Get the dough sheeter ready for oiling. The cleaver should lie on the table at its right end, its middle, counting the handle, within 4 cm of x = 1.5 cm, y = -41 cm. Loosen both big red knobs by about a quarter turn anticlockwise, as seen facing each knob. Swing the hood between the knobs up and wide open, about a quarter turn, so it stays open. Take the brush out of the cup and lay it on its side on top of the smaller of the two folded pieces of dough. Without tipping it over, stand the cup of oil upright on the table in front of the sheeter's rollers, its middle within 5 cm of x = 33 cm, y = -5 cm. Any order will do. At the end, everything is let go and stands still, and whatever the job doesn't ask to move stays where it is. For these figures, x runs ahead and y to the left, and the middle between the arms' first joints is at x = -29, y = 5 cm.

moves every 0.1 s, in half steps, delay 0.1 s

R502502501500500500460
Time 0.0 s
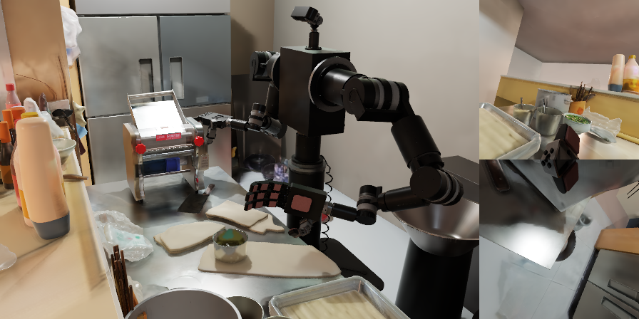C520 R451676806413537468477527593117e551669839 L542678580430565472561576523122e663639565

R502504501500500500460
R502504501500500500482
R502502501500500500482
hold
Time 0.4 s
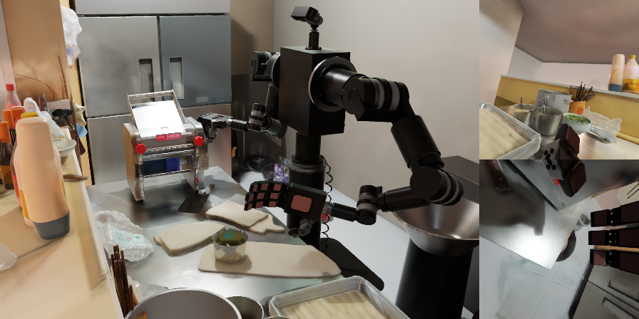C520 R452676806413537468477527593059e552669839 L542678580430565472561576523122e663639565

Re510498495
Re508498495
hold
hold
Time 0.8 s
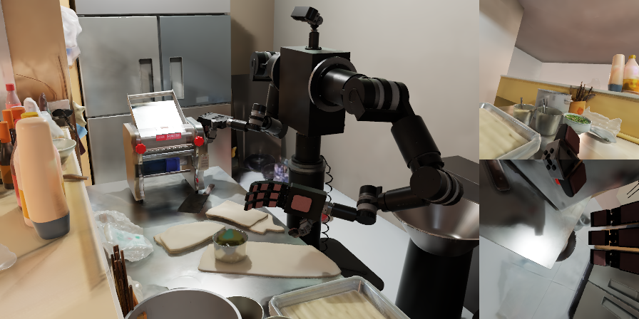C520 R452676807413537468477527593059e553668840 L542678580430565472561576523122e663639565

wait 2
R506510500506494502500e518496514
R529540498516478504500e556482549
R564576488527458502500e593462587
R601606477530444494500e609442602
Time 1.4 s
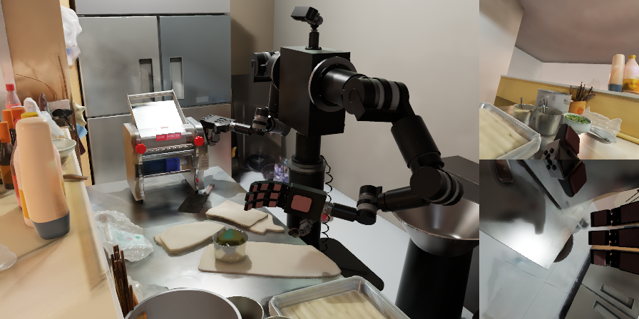C520 R456682805416537460465520591059e560665846 L542678580430565472561576523122e663639565

R622614472525444486500e597434593
R599582482515462484500e562450562
R542534497505484493500e524478526
R508506501
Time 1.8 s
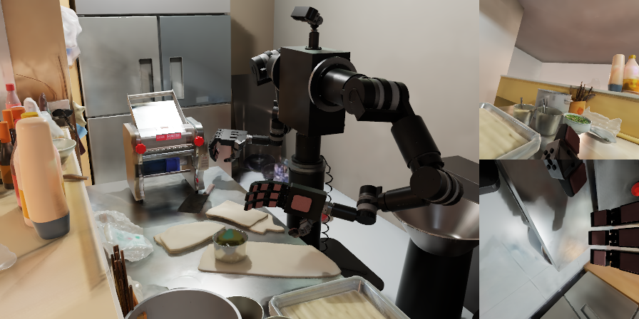C520 R475700800436549441438511577059e577655862 L542678580430565472561576523122e663639565

hold
hold
hold
R497504497e500502496
R491516484500496506500e494508487
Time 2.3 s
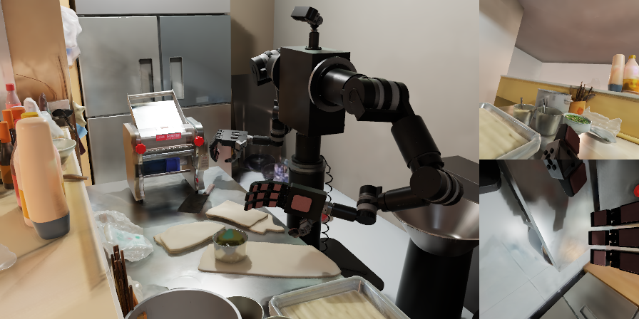C520 R476701800436549440437511577059e577655862 L542678580430565472561576523122e663639565

R483528466498490512500e490514477
R481538448499484515500e486520471
R485546434499478515500e481522465
R492550426498474512500e479522464
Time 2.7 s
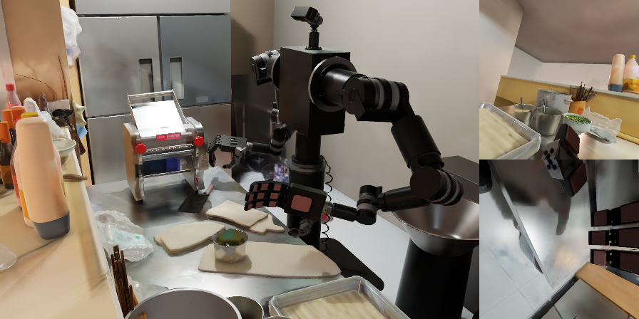C520 R473707791438542433429507570059e575658857 L542678580430565472561576523122e663639565

R499550425498472510500e479520464
R505546427499472508500e481518467
R508538441500478504500e485514473
R505524464499486502500e491508484
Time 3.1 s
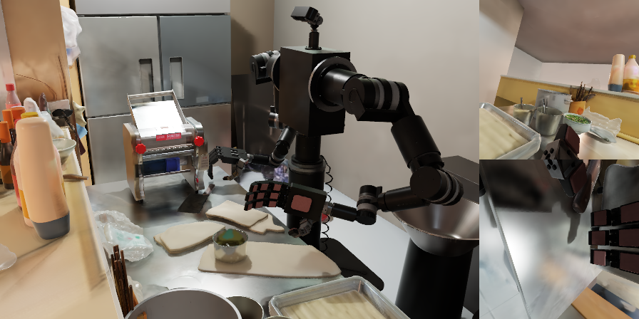C520 R473717776451537421416503554059e571662851 L542678580430565472561576523122e663639565

R501510487e496502494
R500502500
hold
hold
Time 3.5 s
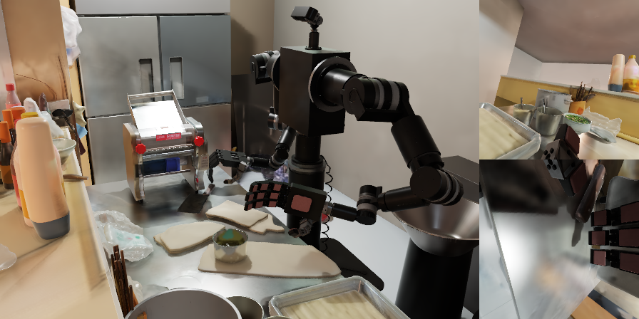C520 R473719773454536419414502550059e570663849 L542678580430565472561576523122e663639565

hold
R495504496500500500513
R491508495501500498513
R490508494
R490508494
R491506495
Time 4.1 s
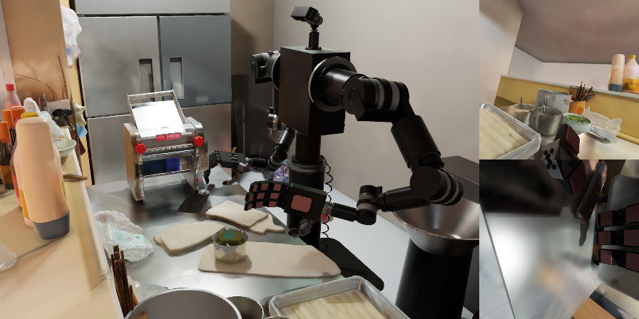C520 R471721771454537419414503550072e569663848 L542678580430565472561576523122e663639565

R493506495
R494506498
R494504498
R495504496
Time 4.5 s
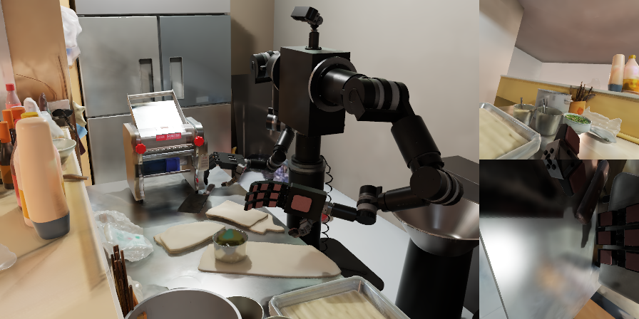C520 R470722771454537419414503550072e567664846 L542678580430565472561576523122e663639565

R495504496
R494504498
R496504499
R496504499
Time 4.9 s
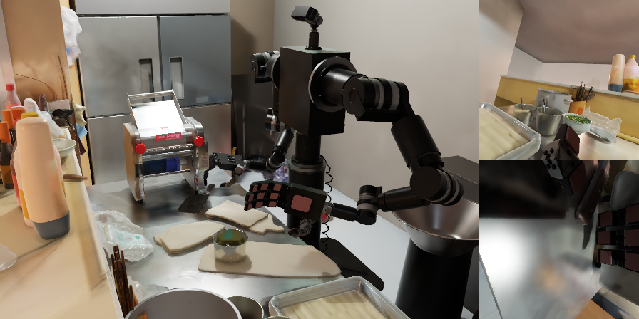C520 R469723770454537419414503550072e566665846 L542678580430565472561576523122e663639565

R496504499
R498504499
R501504498
R501504498
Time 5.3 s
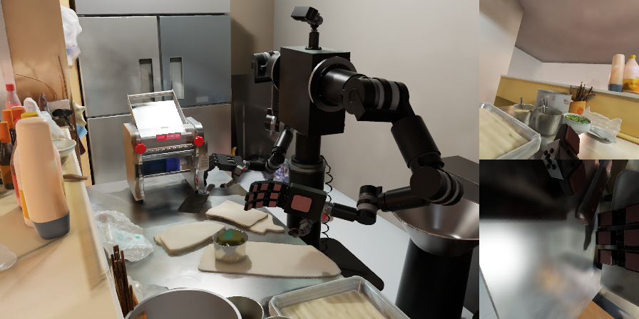C520 R469724770454537419414503550072e566665845 L542678580430565472561576523122e663639565

R500504500
R500504500
R498504499
R498504499
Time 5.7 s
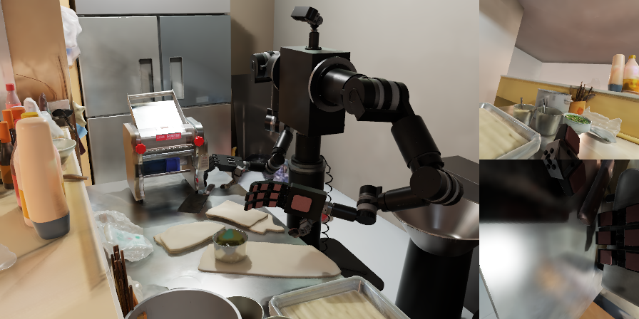C520 R469725770454537419414503550072e565665845 L542678580430565472561576523122e663639565

R500504500
hold
hold
hold
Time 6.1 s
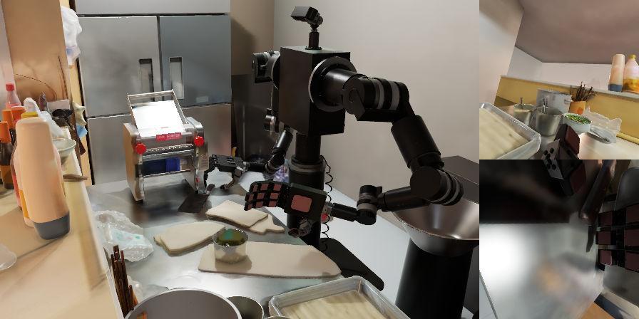C520 R469726770454537419414503550072e565665844 L542678580430565472561576523122e663639565

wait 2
R502500494498500499460
R504500489498500499460
R508500486500500500494
R508500486500500500492
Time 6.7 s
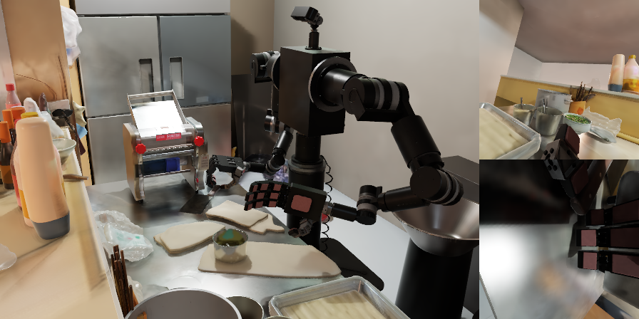C520 R469726769454536419414504550028e565666843 L542678580430565472561576523122e663639565

R505500491
R508500495
R510500495500504500500
R512500496
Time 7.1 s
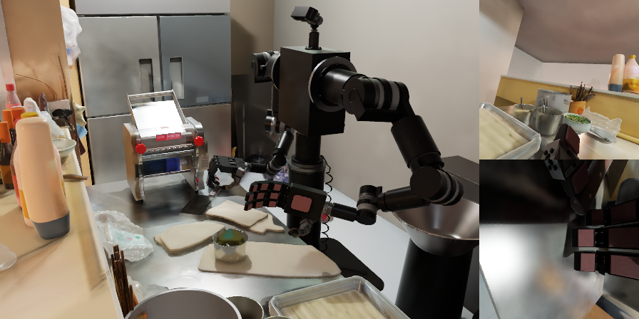C520 R471726767454536419414504551025e566666842 L542678580430565472561576523122e663639565

R510498495500504500500
R510498497
R510500497
R509500499500502500500
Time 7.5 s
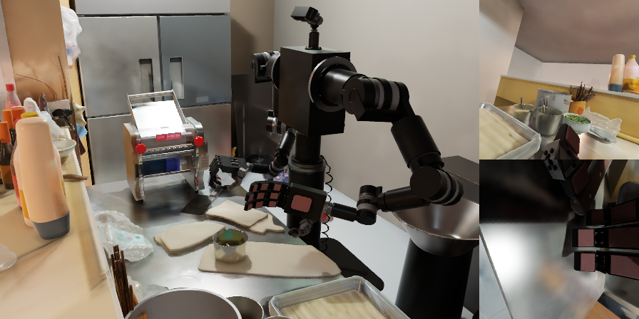C520 R473725766452536420415504553025e568665839 L542678580430565472561576523122e663639565

R509498499
R507498498
R504500500500502500500
R504500500
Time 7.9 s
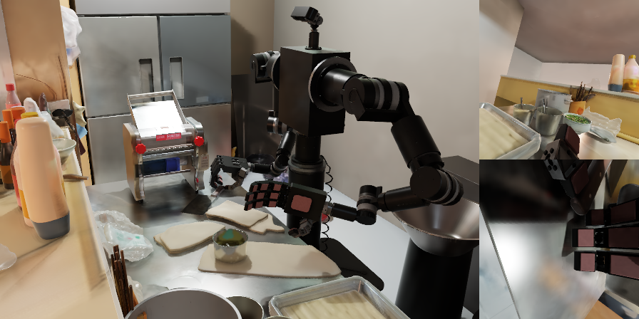C520 R475725766451536421416504554025e569665839 L542678580430565472561576523122e663639565

R507500498
R507498498500502500500
R504498500
R504500500
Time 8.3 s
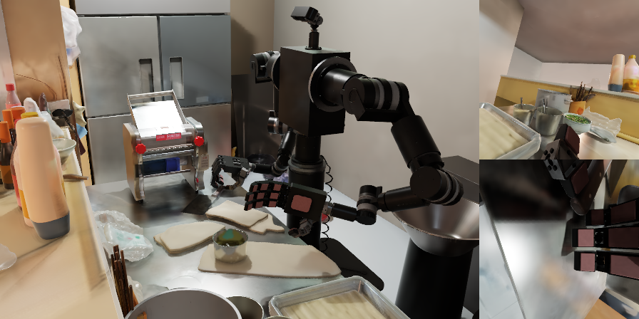C520 R476725766450536421417504555025e570665838 L542678580430565472561576523122e663639565

R504500500500502500500
R504500500
R505500498
R505500498500502500500
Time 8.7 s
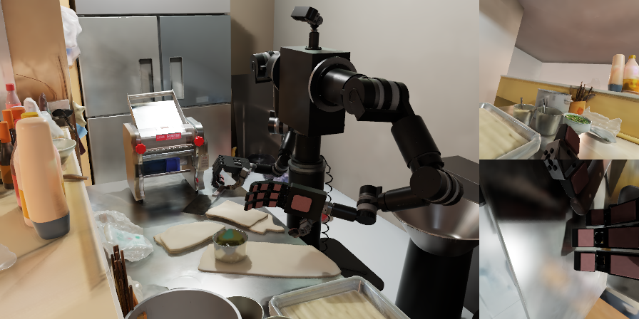C520 R477725766449536422417504556025e570665837 L542678580430565472561576523122e663639565

R504498500
R504498500
hold
hold
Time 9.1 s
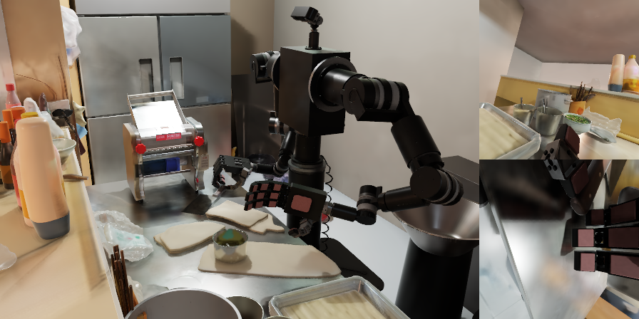C520 R477725766448536422418504556025e571664837 L542678580430565472561576523122e663639565

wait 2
R504500512
R508500523
R509500527
R509500527
R509500527
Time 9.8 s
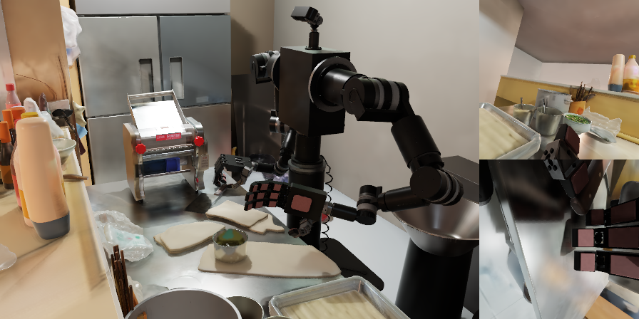C520 R479725770448536422418504556025e572663840 L542678580430565472561576523122e663639565

R509500527
R508498529
R507500522
R505500521
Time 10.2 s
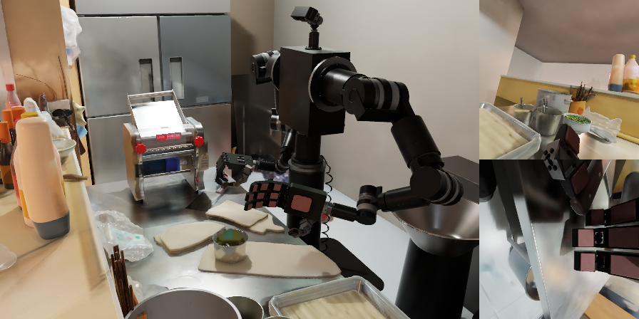C520 R481724775448536422418504556025e574662845 L542678580430565472561576523122e663639565

R505500526500498500500
R506500530500496500500
R504500529
R504500527502496501500
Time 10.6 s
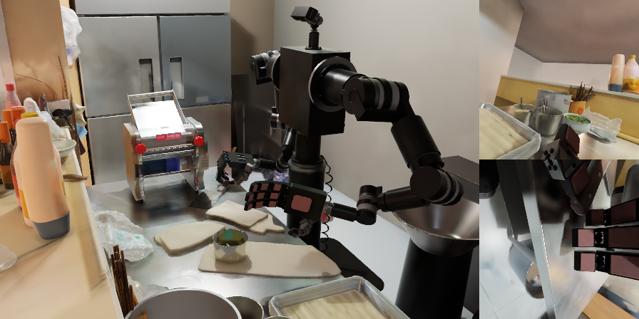C520 R482724781450536421417504555025e574661850 L542678580430565472561576523122e663639565

R506500528
R506500530500496500500
R502500522
R502500522500496500500
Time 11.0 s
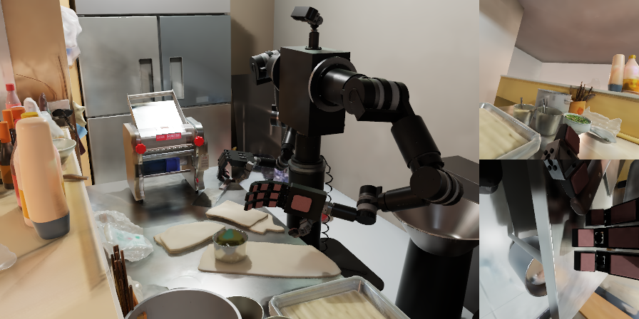C520 R483724787452536420415503553025e574659856 L542678580430565472561576523122e663639565

R501500526500494500500
R502500529
R502500529502496501500
R500500528500494500500
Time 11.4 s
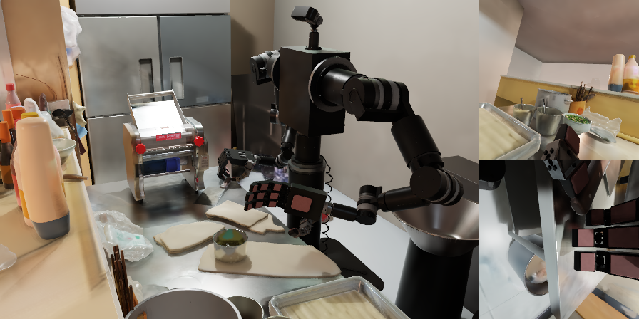C520 R483724792454536419413503550025e574657862 L542678580430565472561576523122e663639565

R499500530500494500500
R501500530
R500500522503498499500
R498500521501494498500
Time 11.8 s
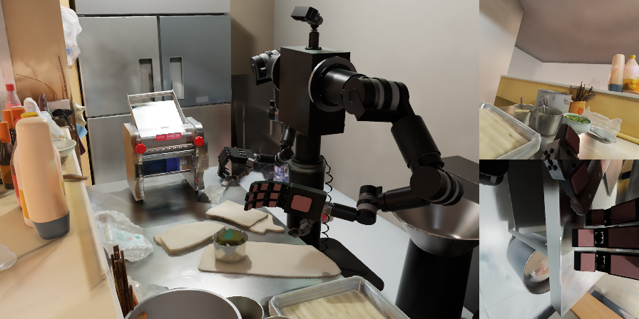C520 R483724798457536417412503547025e572655868 L542678580430565472561576523122e663639565

R496500526500492500500
R496502528502494501500
R496500528500494500500
R495500530500494500500
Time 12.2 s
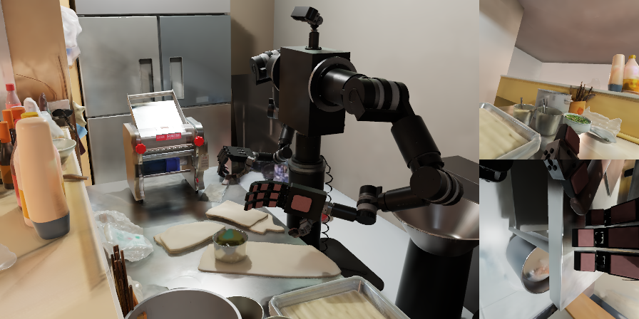C520 R483724803461536415410504543025e570653873 L542678580430565472561576523122e663639565

R495500530502494501500
R494500528500492500500
R497500520
R494500521502496501500
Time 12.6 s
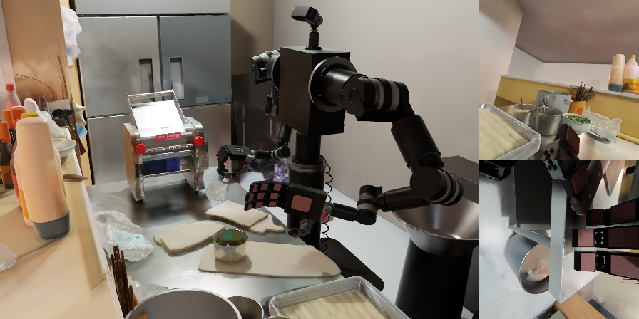C520 R482724809466536413408504538025e567650880 L542678580430565472561576523122e663639565

R493500525500494500500
R491500529500492500500
R491500529502492501500
R489500528502494501500
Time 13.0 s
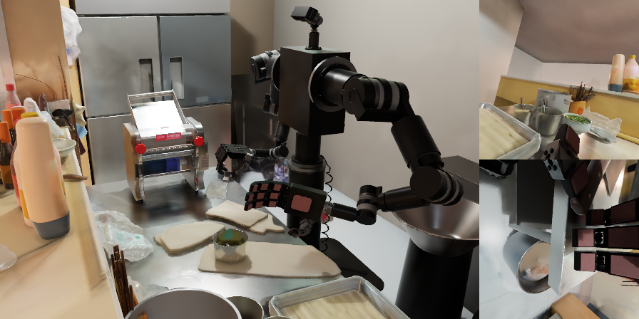C520 R481724814470536412406504534025e564649883 L542678580430565472561576523122e663639565

R489502528500494500500
R492500527499494502500
R494500521501494503500
R490500520
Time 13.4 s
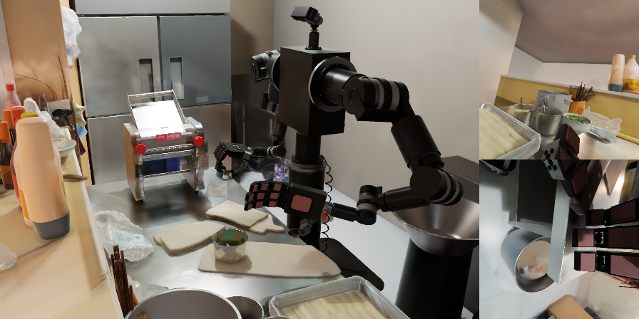C520 R479724820474536410404503529025e560647888 L542678580430565472561576523122e663639565

R486500525500496500500
R488500525e476492519
R486500525502496501500
R486500525500494500500
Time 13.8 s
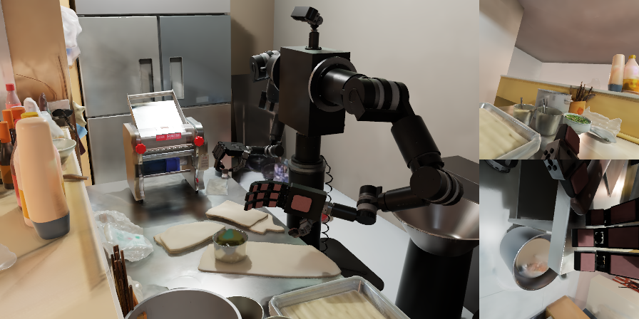C520 R476724825477536410404504526025e557645891 L542678580430565472561576523122e663639565

R485500527
R485500527502496501500
R490500520
R488500519500498500500
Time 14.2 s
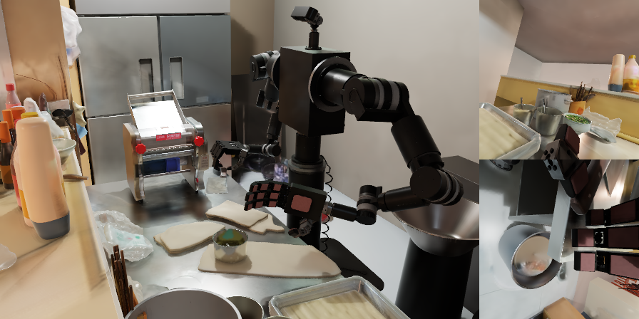C520 R474724829479536409403503523025e554644893 L542678580430565472561576523122e663639565

R488500521500496500500
R488502521
R488502519
R489500517500498500500
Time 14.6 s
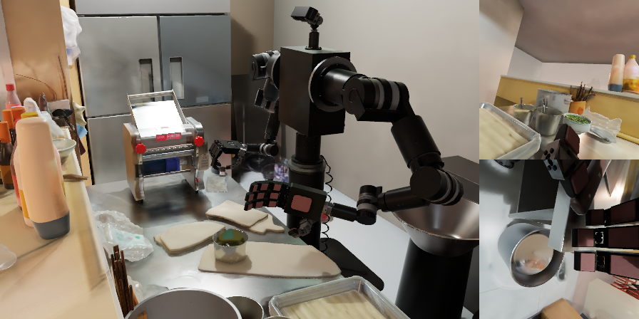C520 R471725834481536409402503521024e551643894 L542678580430565472561576523122e663639565

R490500515
R491500513500498500500
R491500512
R491500512500498500500
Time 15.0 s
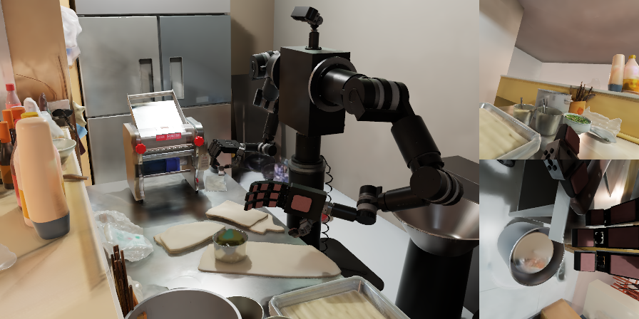C520 R470725837483536408402504520024e550643895 L542678580430565472561576523122e663639565

R494500510
R495500509
R495500507502498501500
R495500507
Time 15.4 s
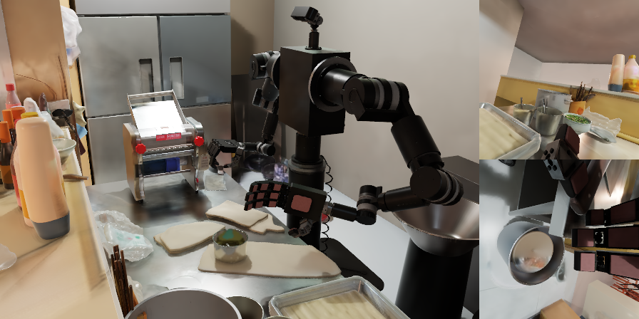C520 R469725838484536408402504519024e549643895 L542678580430565472561576523122e663639565

R495502507
R497502507
R498502506
R498500506
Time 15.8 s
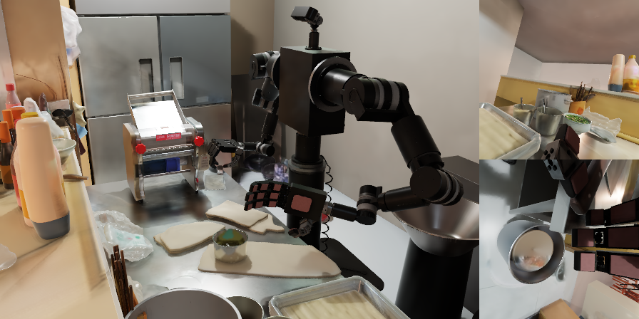C520 R468725840484537408402504518024e548643895 L542678580430565472561576523122e663639565

R496500505
R496502505
R498502506
R499500504
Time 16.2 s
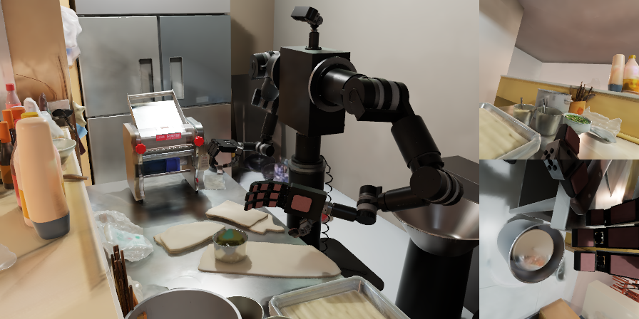C520 R467725841484537408402504518024e547643895 L542678580430565472561576523122e663639565

R499500504
R498502506
R496502505
R497500503
